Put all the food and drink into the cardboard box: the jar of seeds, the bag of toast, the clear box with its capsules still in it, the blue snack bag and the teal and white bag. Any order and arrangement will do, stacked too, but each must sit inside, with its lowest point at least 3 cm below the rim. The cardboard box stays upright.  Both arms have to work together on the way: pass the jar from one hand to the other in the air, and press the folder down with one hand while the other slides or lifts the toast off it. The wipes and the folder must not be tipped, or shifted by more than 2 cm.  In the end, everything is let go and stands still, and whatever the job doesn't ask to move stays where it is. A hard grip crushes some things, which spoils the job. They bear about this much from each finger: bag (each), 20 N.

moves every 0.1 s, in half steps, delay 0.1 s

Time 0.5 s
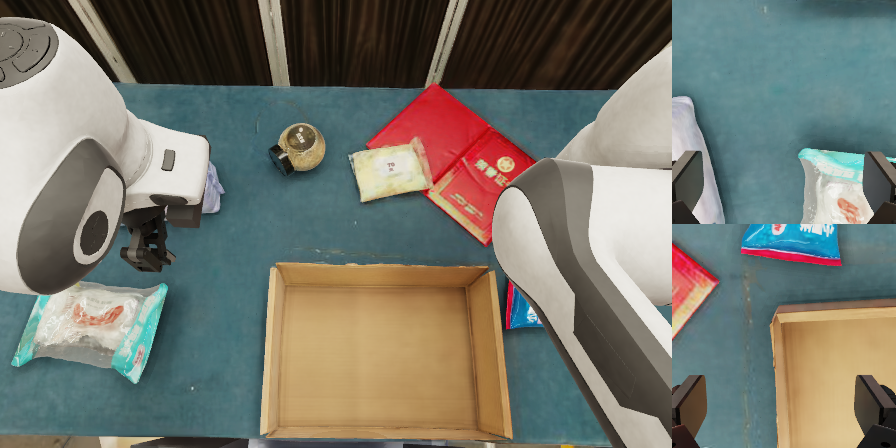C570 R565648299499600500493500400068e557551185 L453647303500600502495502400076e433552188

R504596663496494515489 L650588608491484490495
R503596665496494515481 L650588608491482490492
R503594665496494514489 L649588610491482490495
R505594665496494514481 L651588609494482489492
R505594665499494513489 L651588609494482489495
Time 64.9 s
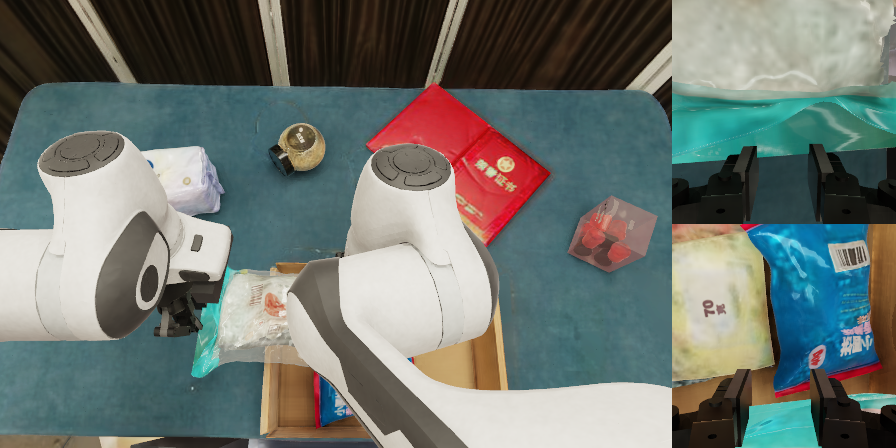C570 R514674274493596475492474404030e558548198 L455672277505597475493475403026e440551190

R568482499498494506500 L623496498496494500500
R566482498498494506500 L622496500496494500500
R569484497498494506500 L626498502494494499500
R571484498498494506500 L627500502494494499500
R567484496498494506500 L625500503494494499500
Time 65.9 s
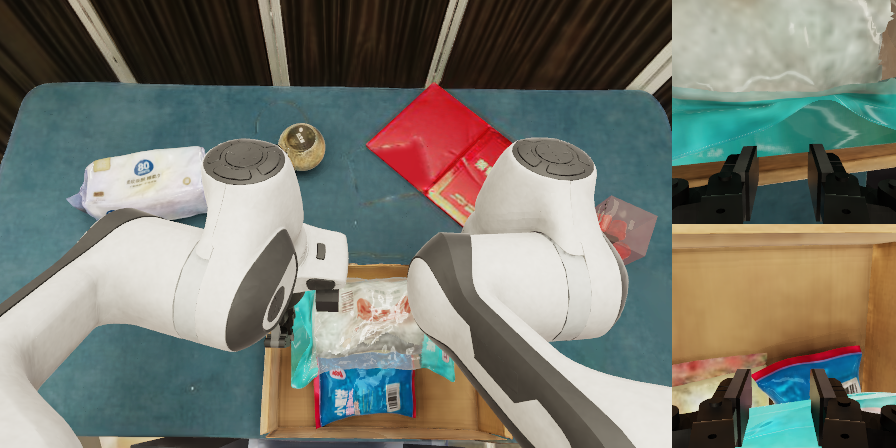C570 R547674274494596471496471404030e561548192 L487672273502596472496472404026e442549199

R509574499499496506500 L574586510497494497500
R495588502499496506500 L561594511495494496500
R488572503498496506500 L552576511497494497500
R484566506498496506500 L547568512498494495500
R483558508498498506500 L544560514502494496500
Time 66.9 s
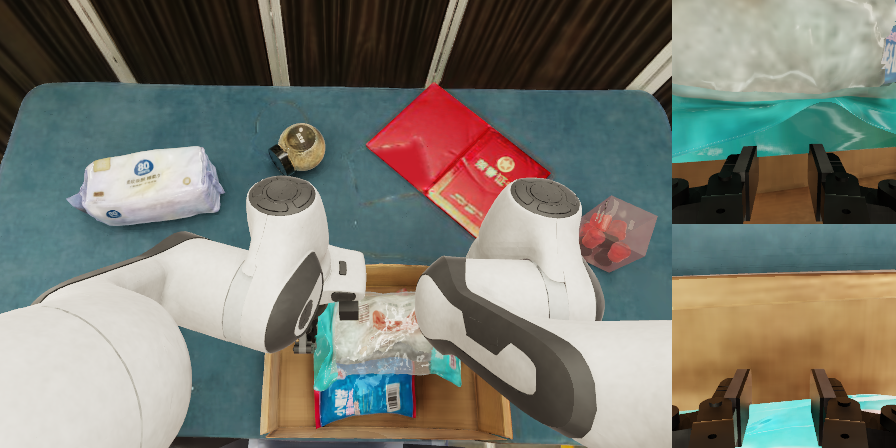C570 R553693273495596471497471404030e560547209 L493693273504595469498469405026e446549222

R478524506499500508500 L537528516
R478526506499500506500 L537528516
R478526506499498506500 L538530514
R476526505499498506500 L538530514
R476522505499498506500 L538526514
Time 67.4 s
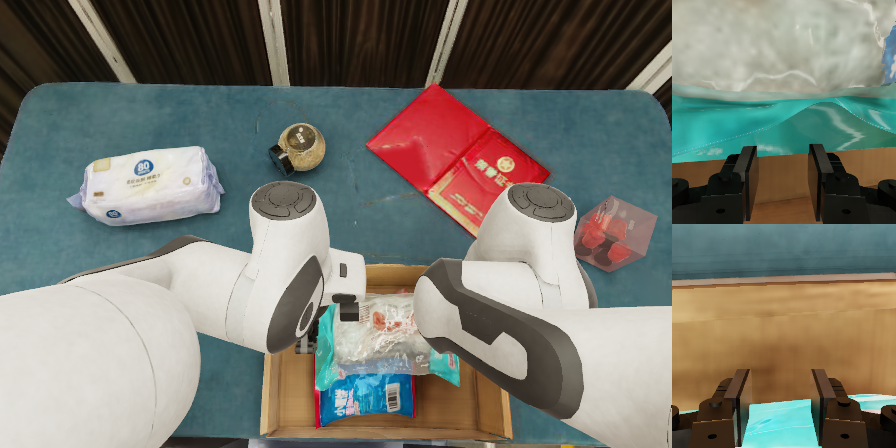C570 R553697273495596471497471404030e559548213 L494697273504595469498469405026e447549226

R476516505499500508500 L538520514
R474512504499500506500 L538514514
R477510503499500506500 L538512514
R477510503499498506500 L538512514
R477510503499498506500 L538512514
R477510503499498506500 L538512514
R477510503499500506500 L538512514
R477510503499500506500 L538512514
R477510503499500506500 L538512514
R477510503499500506500 L538512514
R477510503499500506500 L538512514
R477510503499498506500 L538512514
R490510502499498506500 L527512514
R504510502499500506500 L518512514
R514510502499500506500 L510512513
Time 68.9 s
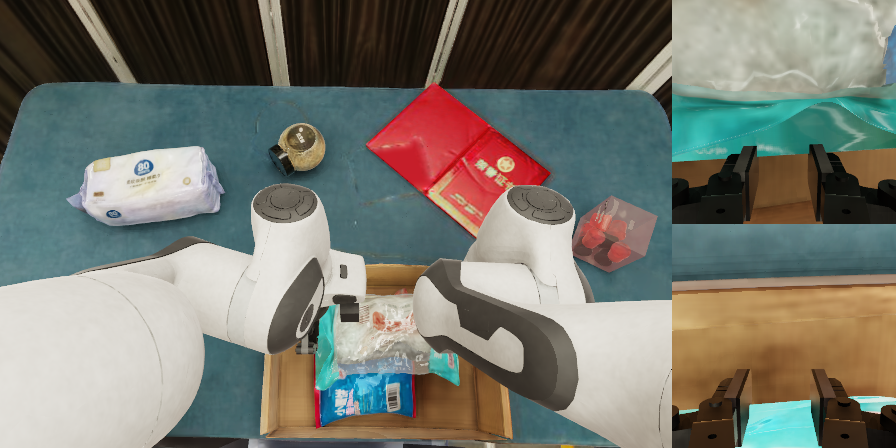C570 R554698273495596472498471404030e559548215 L494698273504595469498470405026e447550228

R523510501498500506500 L501512513
R521510502 L502512512
R514508502 L502512512
R510508502 L498506514
R506508502 L494498515
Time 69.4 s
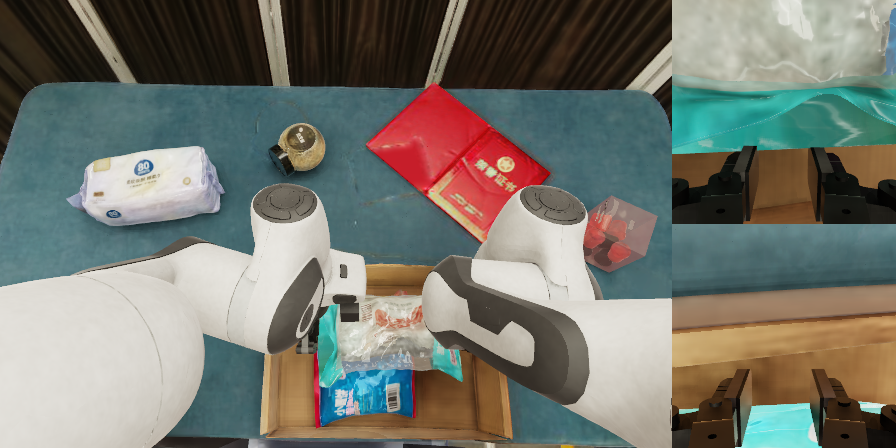C570 R556698273493596471497471404030e560548215 L494698273505595470498470405026e447550227

R498508504 L487478520
R490508502 L481458524
R470506504 L484430522
R450506505 L488406517
R428506506 L495412511
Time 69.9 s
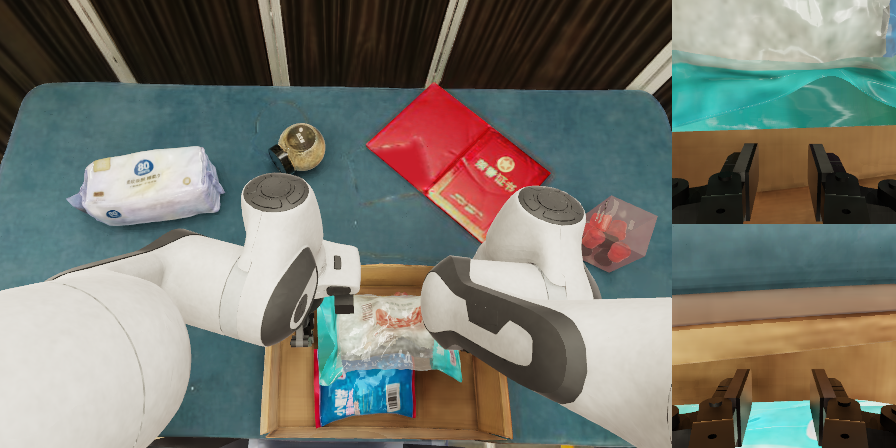C570 R555699273493595471498471404030e559548216 L492693276505595470499470405026e446549224

R414506507 L499428508
R412506508 L497434518
R414506509 L494436530
R433506508 L492442555502494501506
R449506508 L488448578506488502506
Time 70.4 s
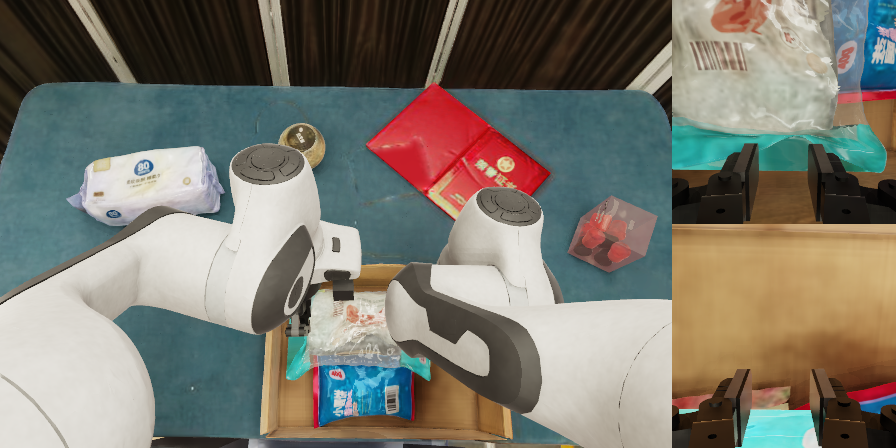C570 R543698273493596471500471404030e557548216 L491681279505596472499472404027e444548213

R470506509 L482464592507482505510
R481506509 L480474598507478509506
R492498509 L482488599507478509510
R499490513 L487498601504478511506
R505468519 L490506605505478509509
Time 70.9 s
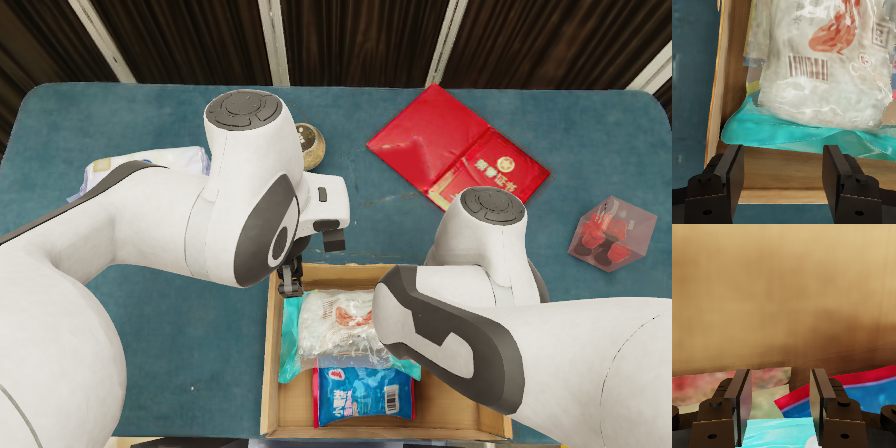C570 R540699273494595471500471404030e556548216 L488674293507597478510478403042e443548215

R511446524 L491510612506478507505
R511430520 L492512614508478508508
R509422515 L490512615508478508505
R530398515 L492512614508478508509
R552378520501504498500 L492512614508478508506
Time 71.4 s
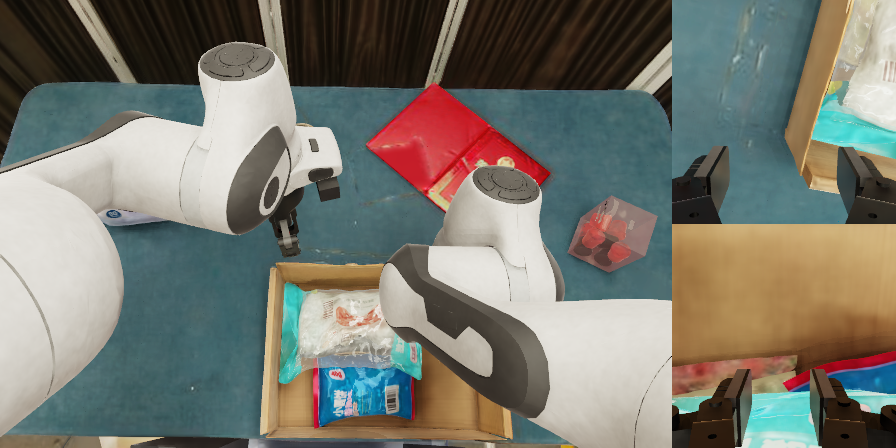C570 R541691276492595471499471404030e558548211 L486673310506599484523483404054e443549226

R595386538512518492511 L492512616508478508509
R628402553523530488511 L492512616508478508505
R649434558525536487516 L491512618508478506508
R658458557523536486508 L491512618508478506505
R659476562523536486515 L489516617510478507509
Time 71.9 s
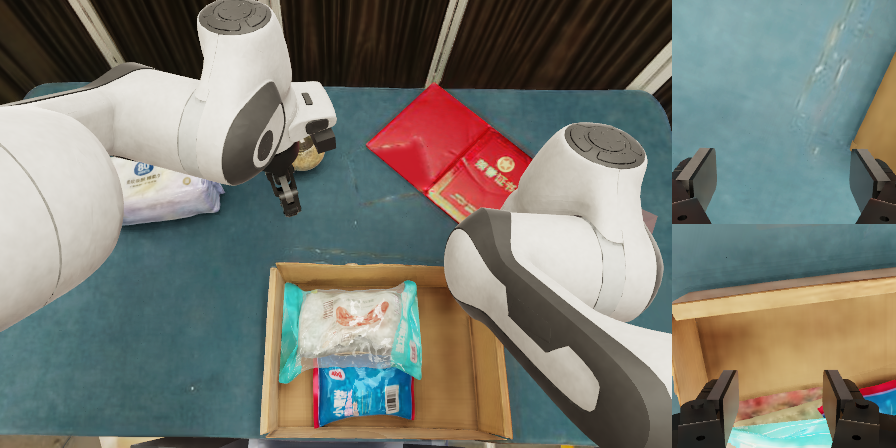C570 R560675285494598482486481403045e561548197 L483673328505599490535489407067e442552238

R658486568523536486508 L488518619509476508506
R658490574523536486513 L491526618511474509511
R660492578523534486507 L492534616511474509507
R661496580521534487514 L495548609510476507508
R663498581521534487508 L497562603508480506500
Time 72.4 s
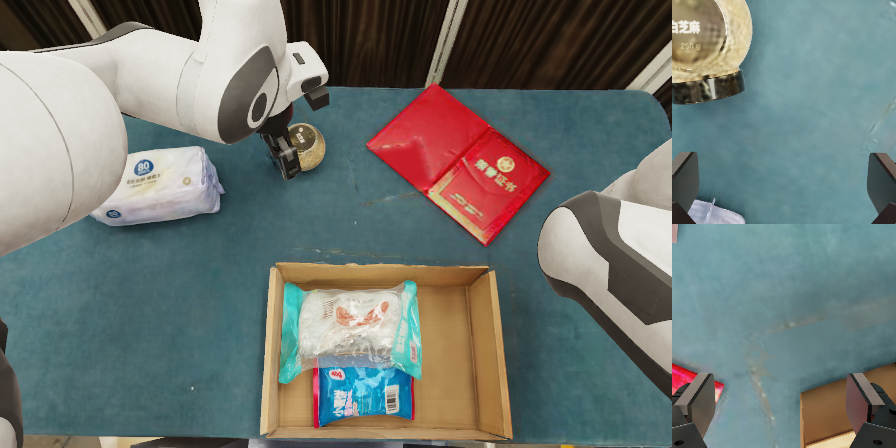C570 R590671297500600501465501407065e562548199 L480675345502600496548495412082e441556249

R663504583522536485516 L500578587507486505500
R663508583522538483510 L501588574505492504500
R642522574516532487510 L502588555505496504500
R621534563511524490500 L503580543503496503500
R582542548504516495500 L504560532502498505500
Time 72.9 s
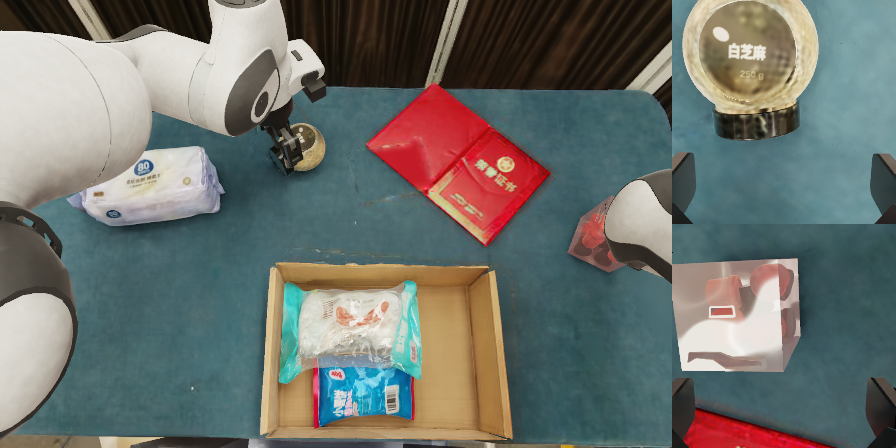C570 R619670309510598516447519417084e566548211 L479687356502600498553497415085e441563261

R548544536503510499500 L505542528504498506500
R523534527500506500500 L503524528505498504500
R513520521 L504512526507498505500
R508508517 L501508524505498504500
R506502516 L499506522505498504500
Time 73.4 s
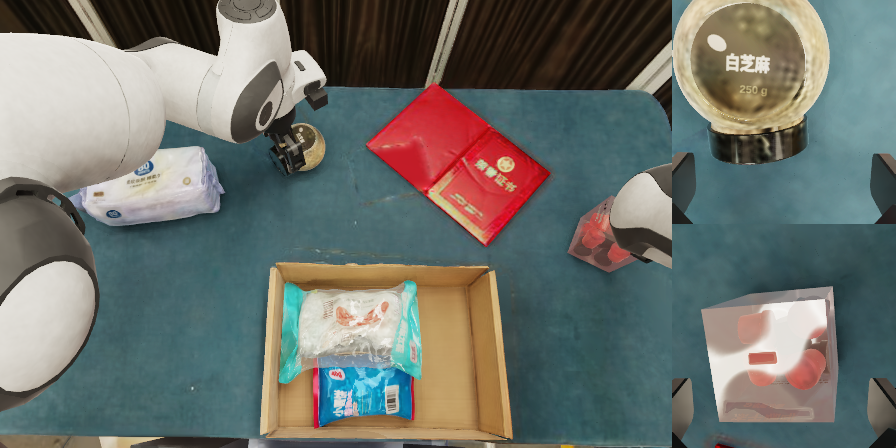C570 R626676313512598516444520420085e569550221 L479693357502600497553497415085e441566265

R505502513 L499508522505496504500
R503502512 L500508520505496504500
R502504510 L501508518
R501504509 L503508512
R499504506 L501506507
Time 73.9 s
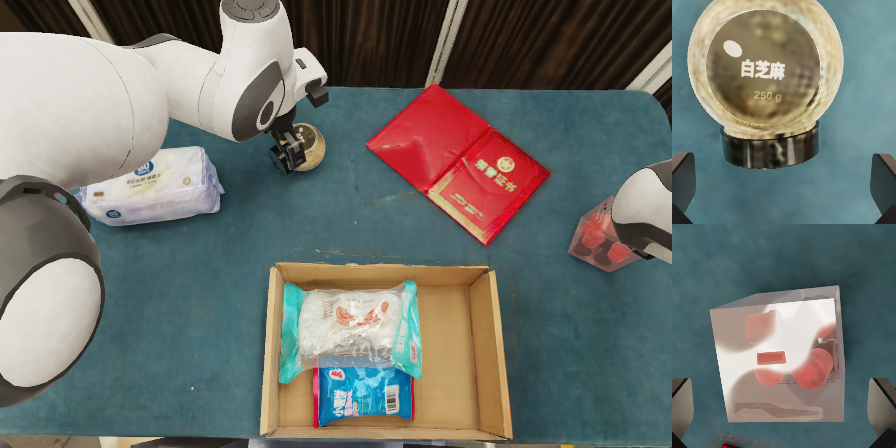C570 R627676314512598517443521421085e570550222 L479694359500600499554499416085e442567266

R498502504 L500504504
hold
hold
L499496497
L499496497
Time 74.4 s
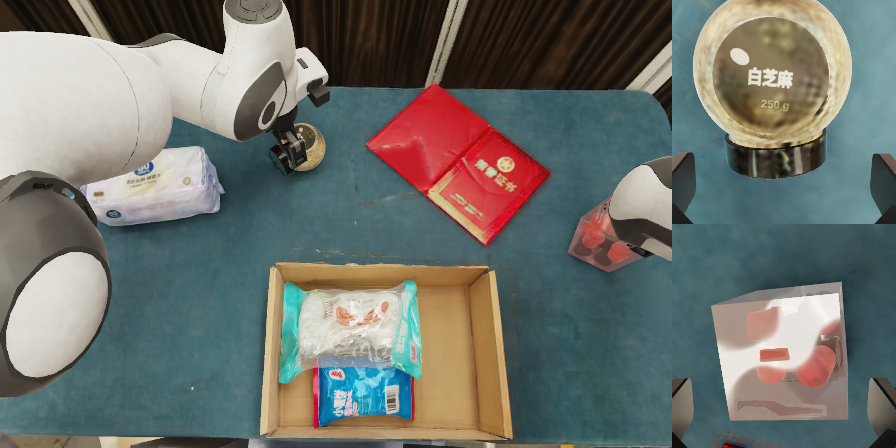C570 R627676315512598516443520421085e570550223 L479695360500600500554500416085e442568267

L499496497
L499496497
L499498497
L499498497
L499498497
L499498497
L499498497
L499498497
L499498497
L499498497
L499498497
R503506499502486501500 L497502497
R506514501502472501500 L496508498
R506530501500476500500 L494522499
R505548498498486499500 L488534502
R503560499498494499500 L490540502
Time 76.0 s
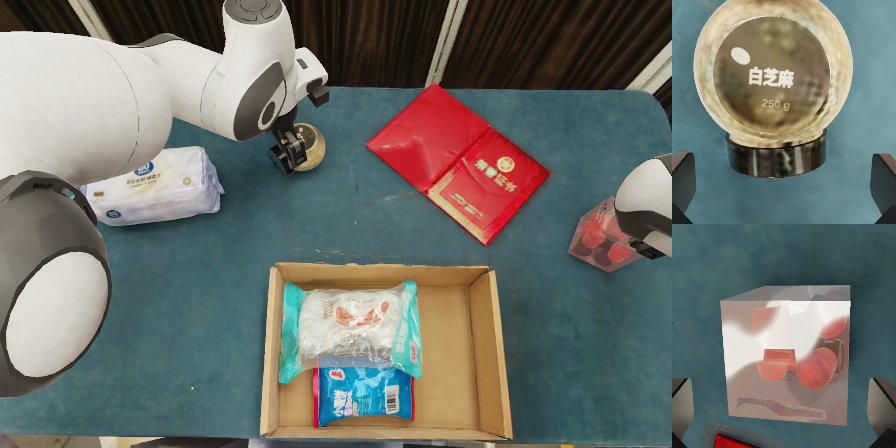C570 R628677315510598519451521415085e570550224 L479695360500600500555500416085e442568267

R501566498 L492544503
R500562500 L497542503
R502554501 L498540504
R506542507 L500538504
R508532512 L500536504
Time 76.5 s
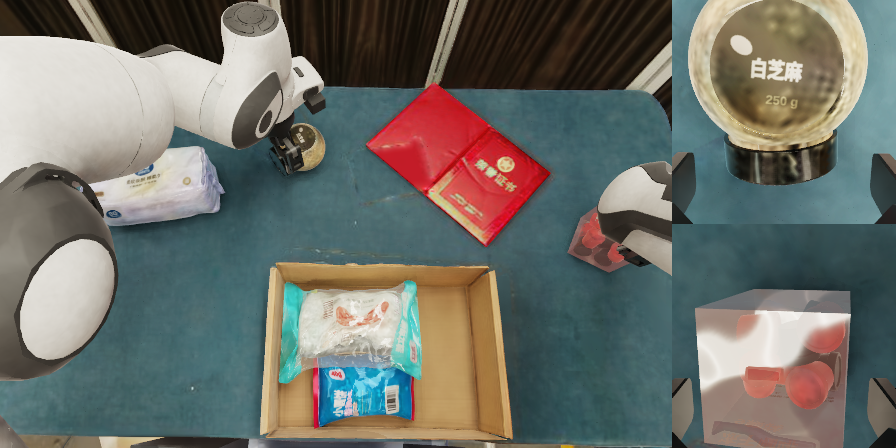C570 R628685315510598519453521414085e572552230 L478700360500600500555500416085e442570269

R512522518 L503536503
R514514523 L503538503
R515514522492500503500 L503538503
R512516518486500507500 L502538505
R508522512478500510500 L502538505
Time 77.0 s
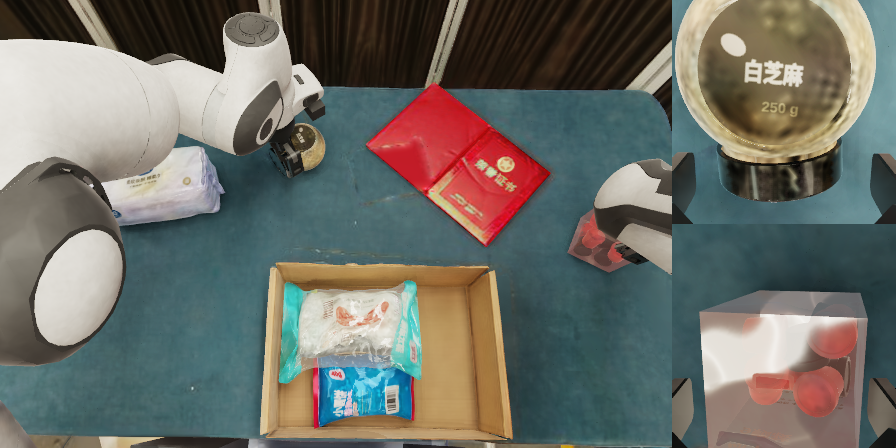C570 R629687317509598518453520414085e573554234 L478704359500600500554500416085e442572271

R507526509475500513500 L502536505
R507532505470500513500 L501534507
R508536501470500513500 L503532508
R509540499476502509500 L503526508
R510540498483502504500 L503522508
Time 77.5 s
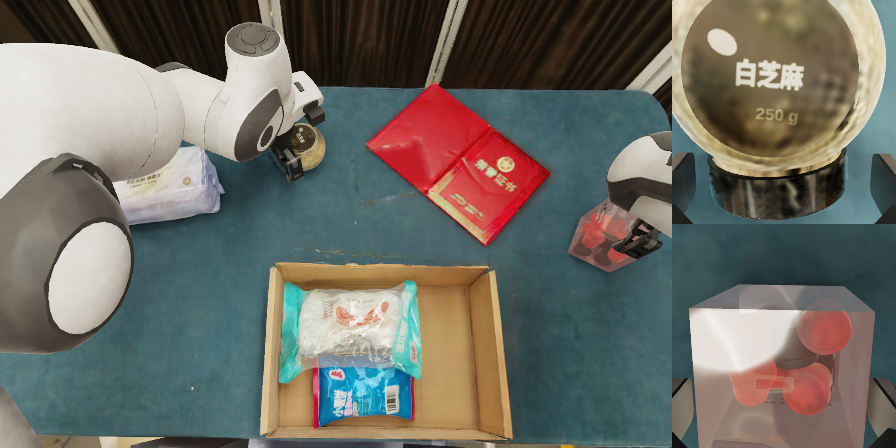C570 R628690317501600506452506412085e574556238 L477708359500600499554499416085e442573273

R508534497488502502500 L503518508
R504528495491502501500 L502516510
R503518497493502501500 L502516510
R504512500494502499500 L502516510
R504508502 L503514508
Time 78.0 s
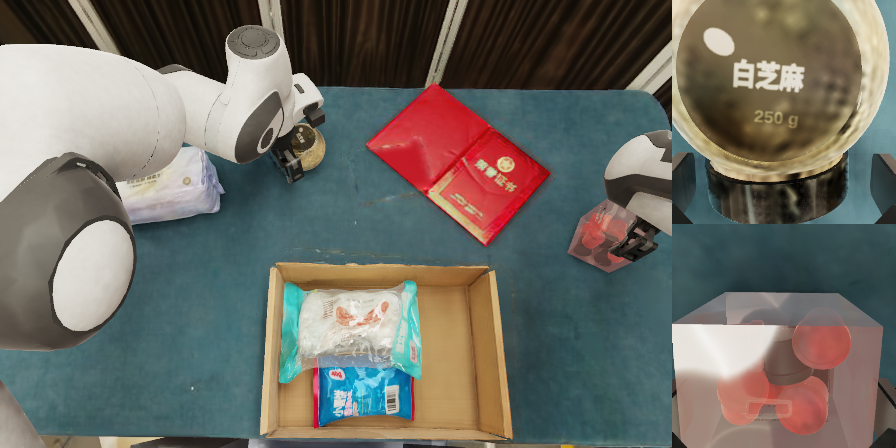C570 R628694317500600502452502412085e576558242 L477709359500600500554500416085e443574273

R504508502 L503510508
R504508502 L504506506
R504508502 L502500505
R504508502
R504506502
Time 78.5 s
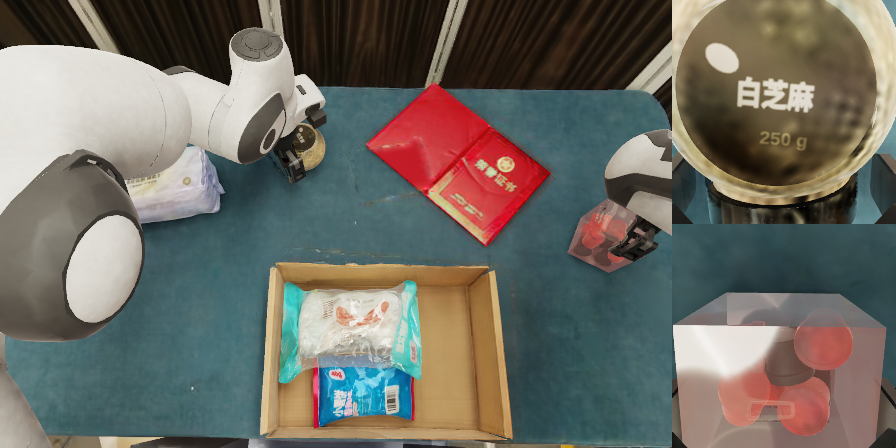C570 R629695317500600502452501412085e576558242 L478711360500600500554500416085e443576275

R502504501 L499498497
L497498497
L498498495
L498498495
L498498495
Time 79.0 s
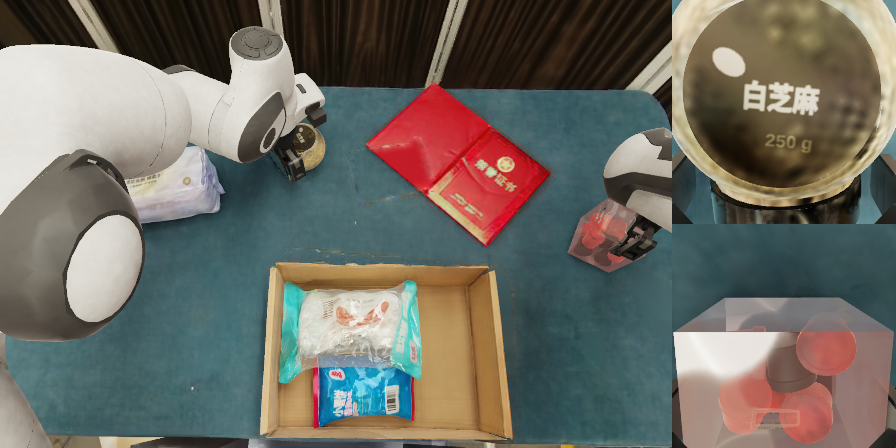C570 R629695317500600500451500413085e576559244 L478711361500600500554500416085e443576275

L498498495
L498498495
L498498495
L498498495
L498498495
L498498495
L498498495
L499498497
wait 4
R499498497500500500474 L498496499500498500460
R499498497500500500474 L499498497500498500460
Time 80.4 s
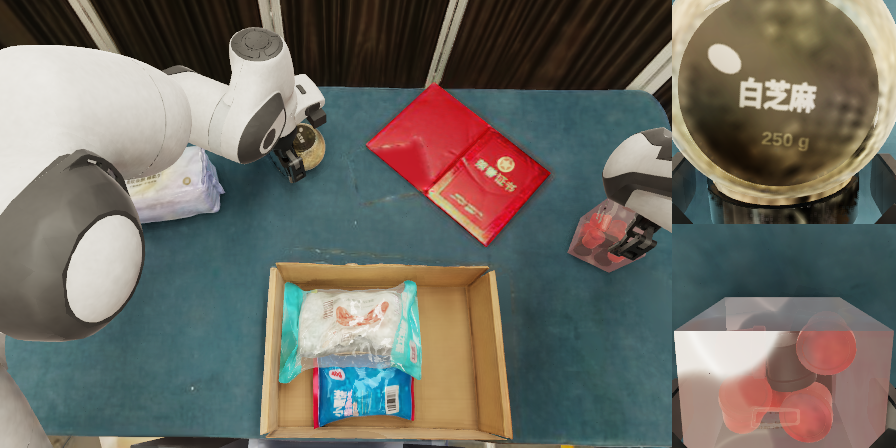C570 R629695317500600500452500413083e576559244 L478711360500600500554500416083e443576275

R499498497500500500478 L499498497499498502460
R499500497500500500479 L499500497500498500466
R499500497500500500479 L500500500500500500474
R499500497500500500479 L500500500500500500476
L500500500500500500476
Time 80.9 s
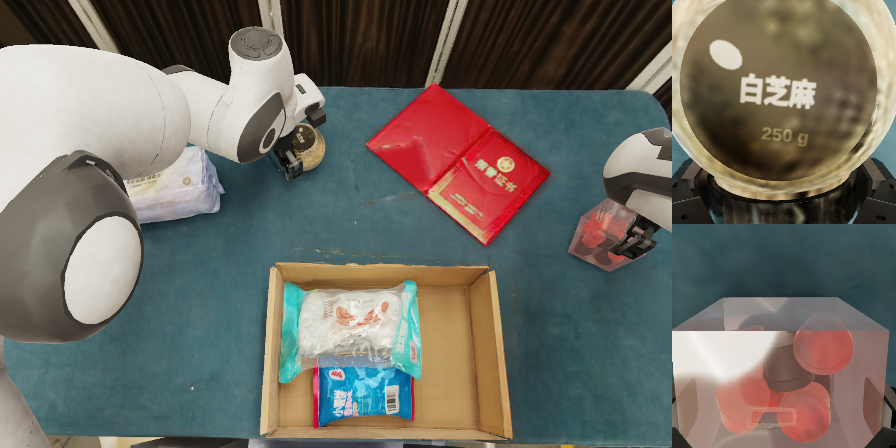C570 R629695317500600500452500413080e576559243 L478710360500600500555500416062e443575274

L500500500500500500476
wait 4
R498496499 L500498500
R498494499 L500494500
R498474499 L500484500
R496458498 L500474500
R491410496 L502446501
R485370496 L503420503
R473336491 L505394504
R464316487 L509378504
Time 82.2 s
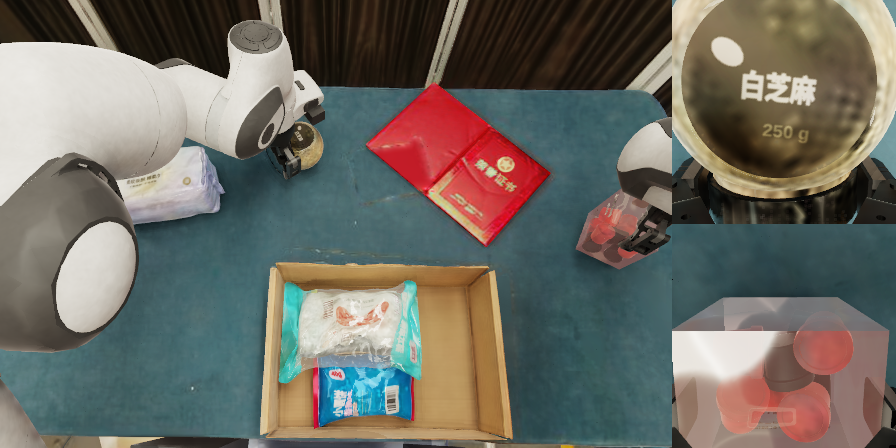C570 R628684316500600498452499412080e573555236 L477706360498600499555500416062e443573272

R426344470504490502490 L511374500
R392380453504482502490 L512376498
R357436438502474501490 L513380490501502494490
R334474426502470501490 L512384483501502494490
R325496421502468501490 L514400473502508486490
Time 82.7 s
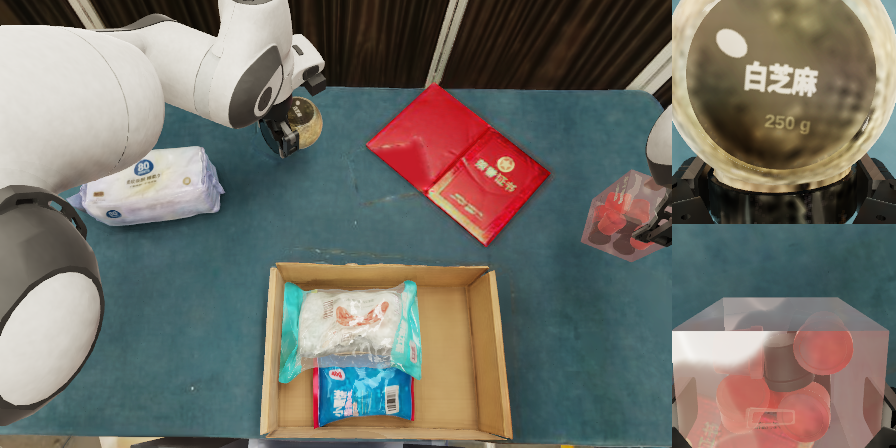C570 R612659310500600499459499409080e566548212 L477686360497600500556502417062e442565263

R325500416503468499490 L516414463504514480490
R329496416503468499490 L516432452506522470490
R333492417505468498490 L514444447509526465490
R337488419505468498490 L514454443514526462490
R336488421504468500490 L514458441517526461490
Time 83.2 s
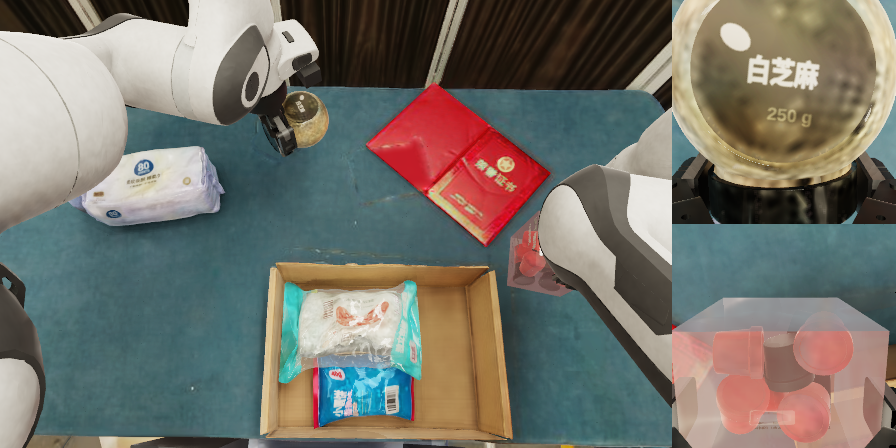C570 R580660296500600498480498402080e560549190 L480674352510600500549495413062e440557251

R342500426506470502490 L514462436518528462490
R349514431506472502490 L517462435518528462490
R394546452506482502490 L517460435520528463490
R436574472505492504490 L516460437522526464490
R472594494505498504490 L515460439522526464490
